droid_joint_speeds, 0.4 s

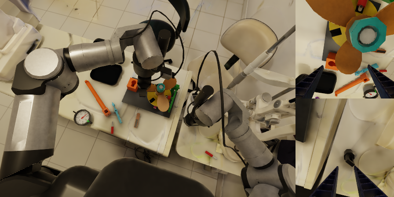R joints -53 -46 41 -105 -63 103 -55, 350 -176 50, 3 1 -100, 38 -92 0, 37. L joints -96 44 -76 -76 95 88 110, 435 107 144, -1 0 -100, -97 -25 1, 103. Camera 163 0 786, 32 10 -94, 31 -95 0

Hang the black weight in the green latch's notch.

[0.56, -0.44, -0.07, -0.76, 0.31, -0.56, 0.17, 0.52, 0.00, 0.00, 0.00, 0.00, 0.00, 0.00, 0.00, 0.00]
